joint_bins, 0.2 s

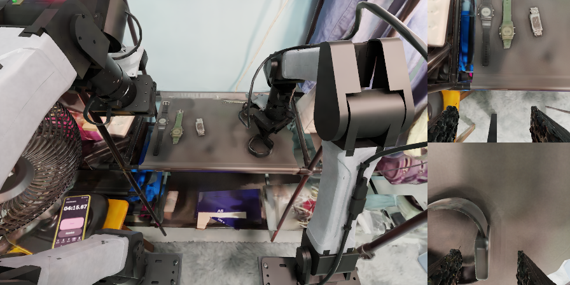R joints 6 115 84 -56 0 -30, 383 -147 47, 5 0 -100, 58 -81 3, 42. L joints -5 65 75 -70 -2 -5, 258 176 254, 49 0 -87, 0 -100 1, 57. Camera -88 7 573, 63 2 -77, 3 -100 -1

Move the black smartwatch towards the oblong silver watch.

128 128 127 128 128 127 101 128 128 128 128 128 128 158
